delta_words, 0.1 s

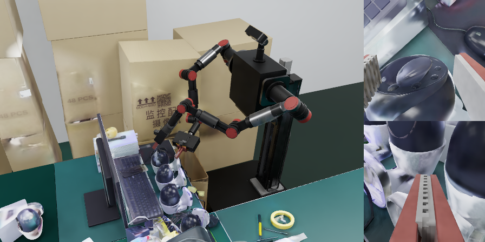R -28 1229 1436, -47 29 -83, -87 0 49, 0. L -141 1146 1441, -48 87 9, 38 11 92, 48. Camera 1335, 0 56 83, 100 0 0

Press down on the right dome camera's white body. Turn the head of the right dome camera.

R left 2 down 7 near 1 tipaway 1 open 1 L left 8 down 19 away 1 tipaway 0 close 4
